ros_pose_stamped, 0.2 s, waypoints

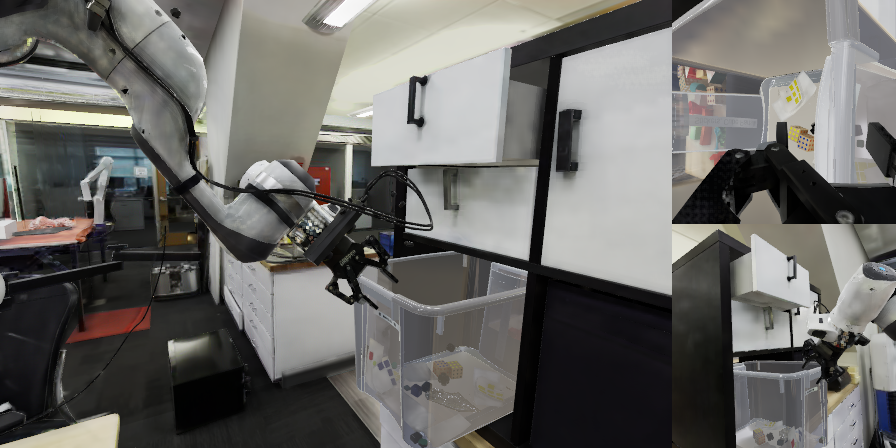R 613 27 316, 64 -39 -66, -71 2 -70, 61. Camera 227 -454 542, 49 86 -15, 87 -49 2
pose: {position: {x: 0.6134, y: 0.0272, z: 0.3156}, orientation: {x: -0.581, y: 0.700, z: -0.392, w: 0.134}}
gripper: {position: 0.0610}

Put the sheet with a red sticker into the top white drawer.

pose: {position: {x: 0.5853, y: 0.0438, z: 0.3430}, orientation: {x: -0.581, y: 0.700, z: -0.392, w: 0.137}}
gripper: {position: 0.0618}
